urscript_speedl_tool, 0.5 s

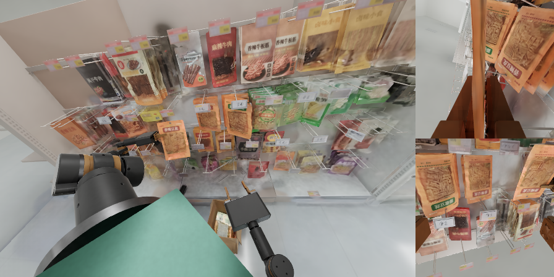R 31 556 340, -26 -5 96, -96 1 -26, 72. L -343 477 684, 99 -2 11, -10 37 93, 3. Base. Head 49 43. Camera 1356, -10 62 78, 99 16 0

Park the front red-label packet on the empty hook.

speedl(in_tool([0.000, 0.000, 0.000, 0.00, 0.00, 0.00]), a=5) # right
rq_move(1) # right
speedl(in_tool([-0.074, -0.009, 0.018, 0.04, -0.01, 0.03]), a=5) # left
rq_move(252) # left
set_base([0.000, 0.000, 0.000])
set_head([0.00, 0.00])
